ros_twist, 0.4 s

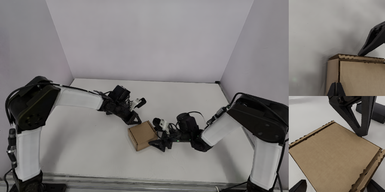R 250 -43 50, 25 86 -44, 96 -29 -1, 80. L 317 31 71, 11 -67 -73, -80 -50 34, 0. Camera -172 1 675, 75 1 -66, 2 -100 1

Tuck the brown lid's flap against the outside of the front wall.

right_twist: {linear: {x: 0.008, y: -0.015, z: -0.003}, angular: {x: -0.01, y: 0.00, z: -0.01}}
right_gripper: {position: 0.080}
left_twist: {linear: {x: 0.006, y: 0.008, z: 0.055}, angular: {x: 0.01, y: -0.02, z: -0.02}}
left_gripper: {position: 0.000}
